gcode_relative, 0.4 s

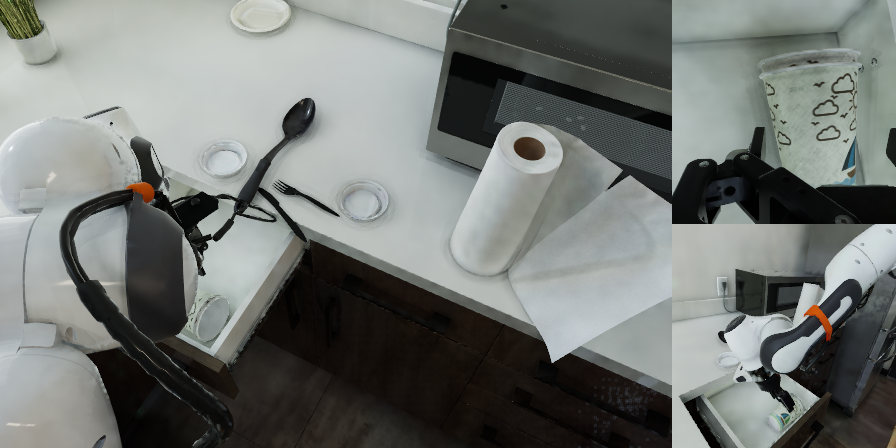R 407 337 -68, -23 -41 -88, -97 11 20, 88. Camera 164 -146 794, 49 30 -82, 52 -85 0

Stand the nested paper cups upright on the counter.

G91 G1 X-3.1 Y-16.1 Z-32.6 A0.2 B-1.8 C0.0 S88.0
